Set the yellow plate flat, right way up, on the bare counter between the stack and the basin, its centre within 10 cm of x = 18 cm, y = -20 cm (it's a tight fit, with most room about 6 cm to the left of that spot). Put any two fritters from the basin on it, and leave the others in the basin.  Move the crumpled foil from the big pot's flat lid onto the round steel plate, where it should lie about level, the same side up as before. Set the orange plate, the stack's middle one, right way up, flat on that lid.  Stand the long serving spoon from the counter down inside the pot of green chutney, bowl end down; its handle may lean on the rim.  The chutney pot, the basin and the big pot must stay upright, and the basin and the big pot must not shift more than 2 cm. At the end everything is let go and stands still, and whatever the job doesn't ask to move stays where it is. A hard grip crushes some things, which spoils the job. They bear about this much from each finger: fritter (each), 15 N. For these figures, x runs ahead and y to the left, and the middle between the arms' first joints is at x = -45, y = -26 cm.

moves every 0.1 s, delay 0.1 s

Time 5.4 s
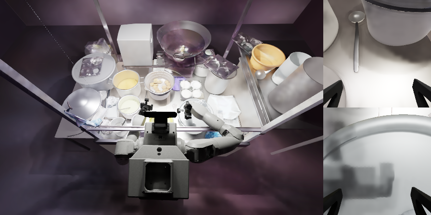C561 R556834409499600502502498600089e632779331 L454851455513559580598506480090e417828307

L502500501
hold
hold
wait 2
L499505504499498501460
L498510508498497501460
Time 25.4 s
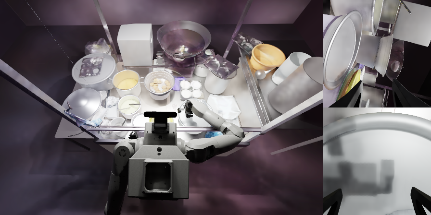C561 R558833413499600499487500599089e633774335 L427838371503515599483403515038e421789216

R512490515499491499500e503485510
R513489516499491500500e503484510
R514488517500491500500e504483509
R515487518500490500500e504482509
R516487518500490500500e504482509
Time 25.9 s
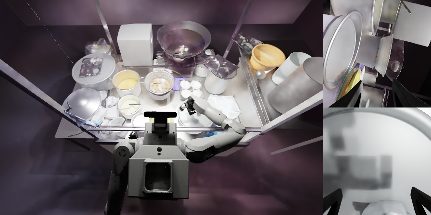C561 R563830418499600497470503595089e635767339 L427838371503515599483403515038e421789216

R517485519500490500500e504481509
R518484518500491500500e504481508
R518483518500491500500e504480507
R518482518500491501500e504480506
R519482518500491501500e504480506
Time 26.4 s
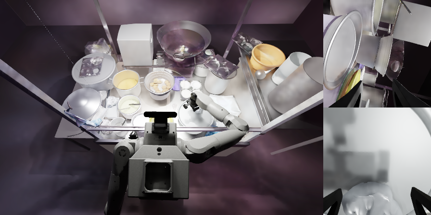C561 R570824425499600494452505588089e637759343 L427838371503515599483403515038e421789216

R520481518500491501500e504481505
R520480517501492501500e504481504
R519480516501492501500e504481503
R519481514500492502500e504482502
R519481514500493502500e504482502
